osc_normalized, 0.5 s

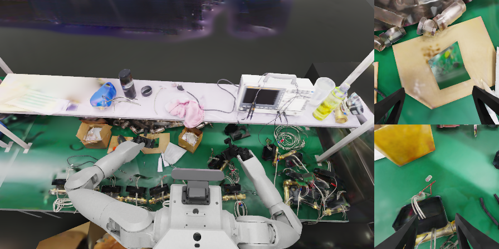R 559 -228 169, 46 42 -78, 59 -81 -8, 49. L 639 337 111, 52 -11 -85, -23 -97 -2, 89. Camera -96 46 1502, 55 0 -84, 4 -100 3

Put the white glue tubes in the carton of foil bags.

[-0.147, 0.265, -0.009, -0.039, 0.014, -0.071, -0.11, -0.182, 0.291, 0.275, -0.053, -0.125, -0.176, -1.00]
